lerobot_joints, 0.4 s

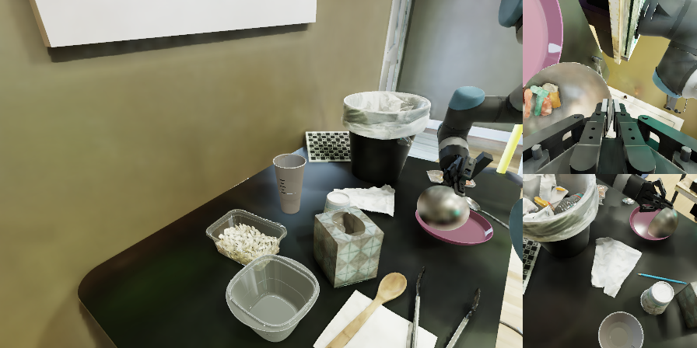R joints -240 -48 95 -60 -82 71, 318 -210 136, -36 90 -23, -41 7 91, 6. Camera 207 598 553, 63 -62 -47, -71 -70 -4
{"j1.pos": -239.8, "j2.pos": -47.9, "j3.pos": 94.5, "j4.pos": -60.4, "j5.pos": -81.7, "j6.pos": 71.2, "grip.pos": 7}

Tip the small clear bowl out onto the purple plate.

{"j1.pos": -241.1, "j2.pos": -41.4, "j3.pos": 88.8, "j4.pos": -52.8, "j5.pos": -82.0, "j6.pos": 65.8, "grip.pos": 0}
